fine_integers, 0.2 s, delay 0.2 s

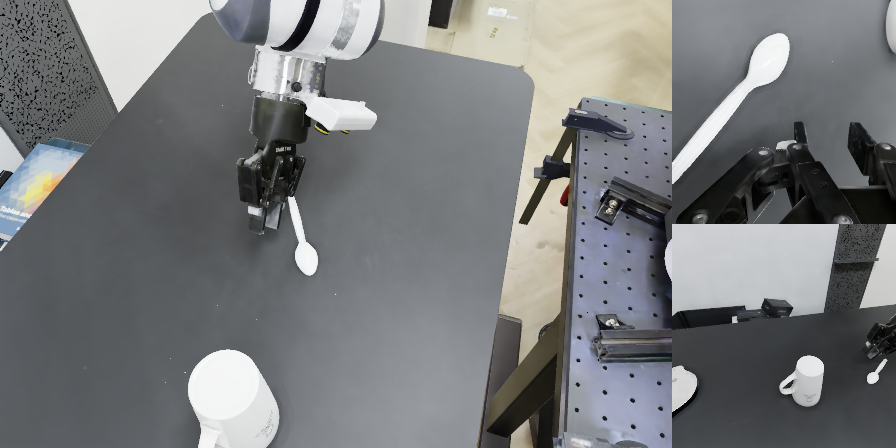R 576 72 61, 0 64 -77, 18 76 63, 36. Camera 370 436 620, 16 -56 -81, -96 -28 0
57650,7152,6096,-2659,-28900,-10385,3622

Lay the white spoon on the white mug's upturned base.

56793,3717,7489,-7934,-27378,-7334,3569
